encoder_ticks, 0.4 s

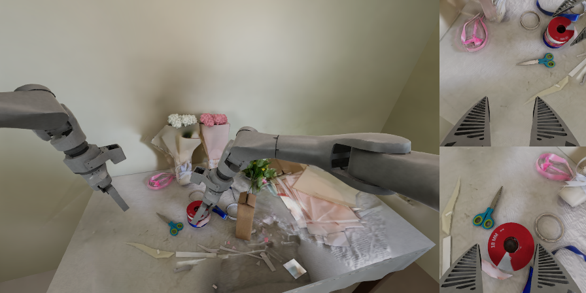R joints 23 -19 -90 -80 56 -55 21, 539 112 60, 11 41 -90, 96 -27 0, 109. L joints -67 74 128 -101 -54 60 -41, 504 395 164, 13 -12 -98, -70 -72 0, 93. Base. Camera 48 26 667, 85 0 -52, -1 -100 -1
2312,1830,1020,1133,2690,1428,2284,109,1291,2885,3501,903,1438,2725,1584,93,0,0,2048

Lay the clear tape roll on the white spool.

2381,1783,1051,1081,2728,1358,2311,110,1356,2805,3432,888,1311,2731,1705,76,0,0,2049
